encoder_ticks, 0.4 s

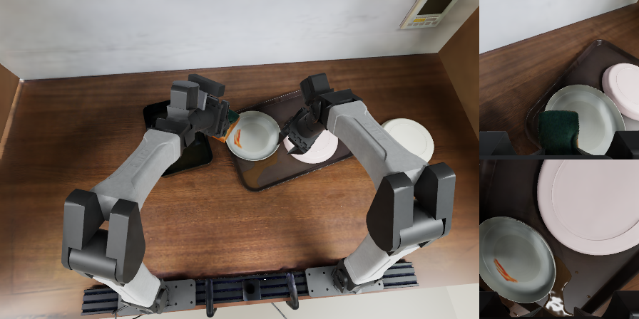R joints 8 108 84 -52 -8 55, 365 -131 103, 20 18 -96, -68 -68 -27, 37. L joints -18 108 76 -10 21 5, 446 45 123, 55 -56 -62, -60 -78 17, 35. Camera 69 21 787, 37 -3 -93, -9 -100 -1
2145,3275,2999,1451,1952,2671,37,1846,3277,2915,1937,2291,2106,35

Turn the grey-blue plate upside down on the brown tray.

2136,3291,2978,1471,1943,2680,39,1846,3277,2915,1937,2291,2106,30
